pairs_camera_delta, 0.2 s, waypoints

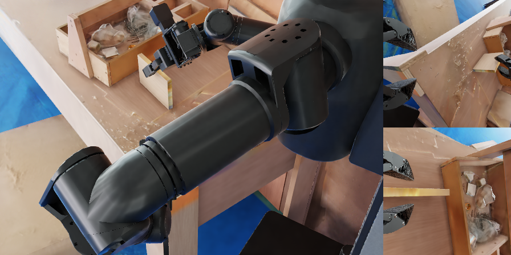R -108 -171 1506, -38 19 91, 81 -41 42, 46. L -84 137 1207, -1 -8 100, 100 -1 1, 55. Camera 1037, 0 -71 -70

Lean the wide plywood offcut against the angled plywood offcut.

R: position x=-1 y=+3 z=+4 rotation rx=+0.4 ry=+0.0 rz=+0.1 grip=+1 | L: position x=+1 y=-1 z=+0 rotation rx=+0.1 ry=+0.0 rz=+0.0 grip=+1
